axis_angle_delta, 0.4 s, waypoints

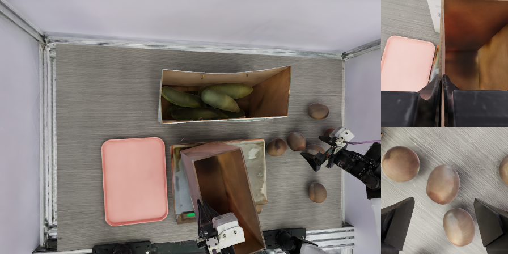R 377 -364 111, 50 43 -75, 63 -77 -2, 87. L 267 86 316, 83 20 -53, 24 -97 -1, 4. Camera 455 204 852, -1 -17 -99, 0 -99 17

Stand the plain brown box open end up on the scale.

right position: 0.3 0.5 -2.0; rotation: 0.43 0.73 -0.53 0.3; gripper: 8.8
left position: -0.1 0.1 0.2; rotation: 0.86 0.06 0.50 0.4; gripper: 4.3
